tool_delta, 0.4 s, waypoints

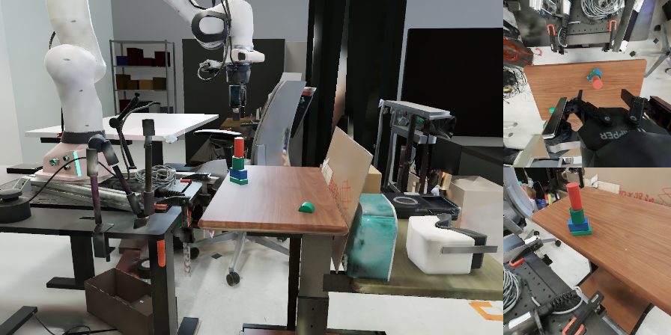R -39 105 1107, 0 100 0, 12 0 99, 88. Camera 308, 0 23 97, 100 -1 0

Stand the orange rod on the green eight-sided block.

done
